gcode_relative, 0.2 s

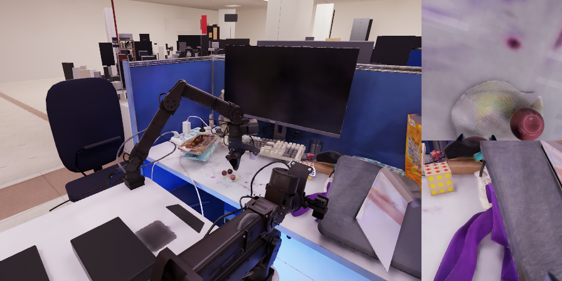R 244 -293 138, 96 3 -27, 3 -100 0, 88. L 343 49 47, 1 -10 -100, -94 -35 3, 17. Camera -362 -522 554, 64 66 -39, 72 -70 0

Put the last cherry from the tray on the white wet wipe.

T2 G91 G1 X-0.2 Y-0.1 Z-8.7 A0.0 B0.0 C0.0 S15.2
